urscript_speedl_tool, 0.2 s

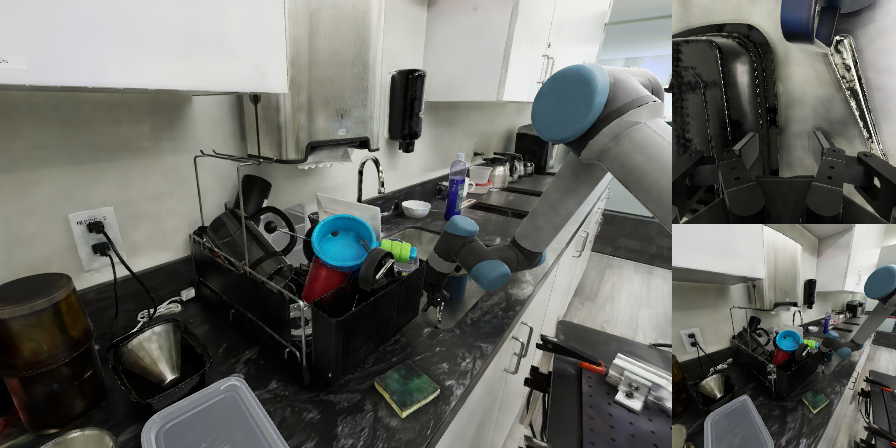R 250 557 847, -26 93 25, 68 36 -64, 50. Camera 588, 0 34 94, 100 0 0

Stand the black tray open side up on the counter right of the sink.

speedl(in_tool([-0.002, -0.022, -0.025, 0.20, 0.00, -0.01]), a=5)
rq_move(105)
